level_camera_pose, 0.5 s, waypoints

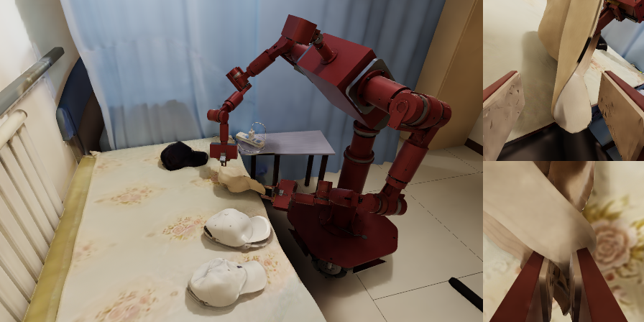R -94 916 1259, -2 96 -29, -99 1 12, 6. L 117 924 1085, -85 21 48, 34 -48 81, 46. Camera 988, 0 56 83, 100 0 0
R477729565498596471401501512006 L529731521415521548534452581046

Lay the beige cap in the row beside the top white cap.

R477729565498596471401501512000 L522733526415521548533452581044
